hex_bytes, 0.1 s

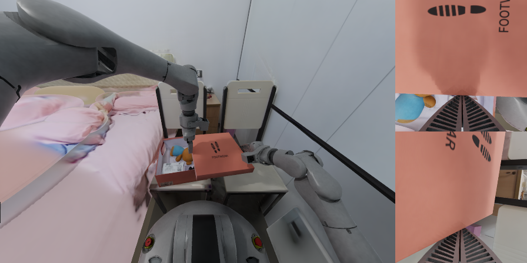R 270 486 489, -16 58 80, -21 -81 55, 0. L -43 470 445, -1 100 -3, 20 -3 -98, 0. Base. Camera 653, 0 59 81, 100 0 0

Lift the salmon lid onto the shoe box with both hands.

8948248227F68217FEFFF7687CC80B8078097FAFFF800800800
